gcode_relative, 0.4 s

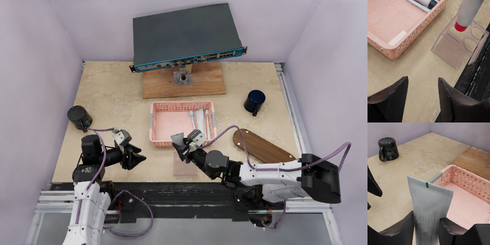R 182 29 199, 71 70 -6, 70 -71 -1, 27. L 160 176 133, 47 -82 -34, -79 -56 25, 42. Camera -160 17 970, 48 -1 -88, 0 -100 1

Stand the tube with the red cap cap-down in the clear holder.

T1 G91 G1 X-5.5 Y-3.1 Z-27.7 A0.1 B0.2 C-0.3 S20.3
